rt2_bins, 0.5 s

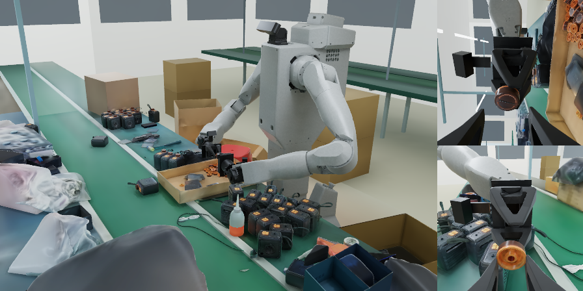R 401 20 194, -1 100 0, 100 1 0, 25. L 405 63 201, 0 -100 0, -1 0 -100, 42. Camera 1008 1701 902, -32 -88 -34, -94 34 0

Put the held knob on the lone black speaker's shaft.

0 128 128 128 128 128 128 201 129 124 127 128 128 128 136
